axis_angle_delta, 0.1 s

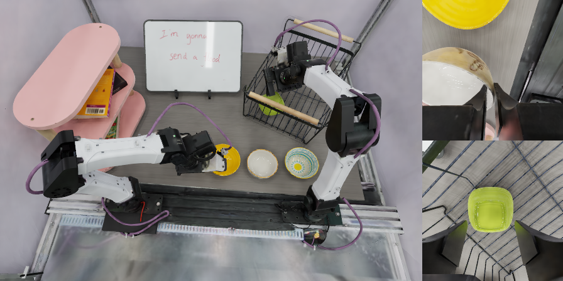R 450 -196 124, 52 22 -82, 38 -92 0, 74. L 120 124 93, 19 -19 -96, -98 -6 -19, 6. Camera -187 28 887, 46 2 -89, 6 -100 0

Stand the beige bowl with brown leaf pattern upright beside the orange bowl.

right position: -0.4 0.1 -0.7; rotation: -0.46 0.87 0.20 1.4; gripper: 7.4
left position: -0.8 1.0 -1.5; rotation: 0.95 0.28 -0.15 4.7; gripper: 0.0
